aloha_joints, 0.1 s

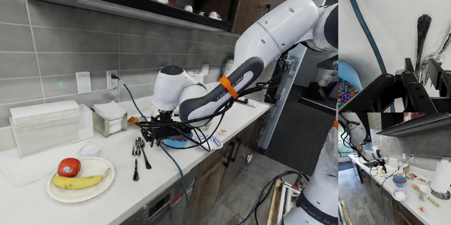R joints 2 12 16 -126 -28 147 67, 576 151 113, 23 -14 -96, 48 88 -1, 25. Camera 189 635 535, 52 -75 -40, -79 -60 11
[0.027, 0.213, 0.275, -2.200, -0.492, 2.559, 1.164, 0.28]

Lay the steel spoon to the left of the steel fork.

[0.048, 0.251, 0.256, -2.170, -0.545, 2.575, 1.235, 0.28]
